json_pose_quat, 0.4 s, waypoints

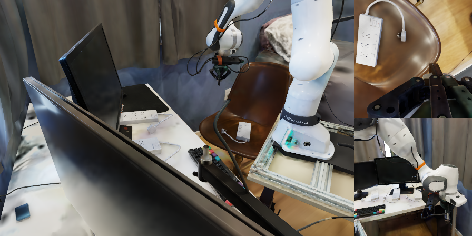R 456 -281 102, 0 0 -100, 87 49 0, 0. Camera -25 877 588, 48 -71 -51, -83 -56 0
{"arm": {"position": [0.456, -0.281, 0.102], "rotation": [0.000, -0.503, -0.864, -0.001], "gripper": 0.000}}

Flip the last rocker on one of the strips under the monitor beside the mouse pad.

{"arm": {"position": [0.508, -0.142, 0.084], "rotation": [0.035, -0.626, -0.760, -0.170]}}
